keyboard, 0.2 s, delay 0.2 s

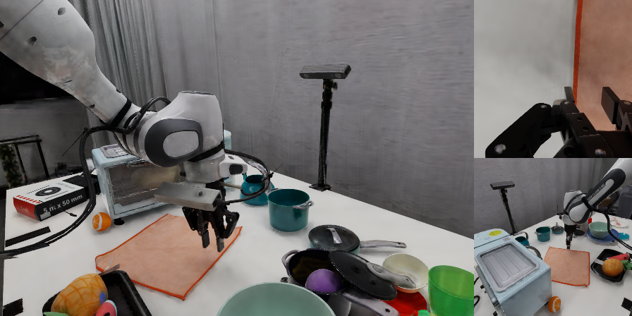R -85 387 599, -2 100 1, -89 -2 46, 35. Camera 430, -2 29 96, 100 7 0

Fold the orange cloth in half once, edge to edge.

> d1 f6
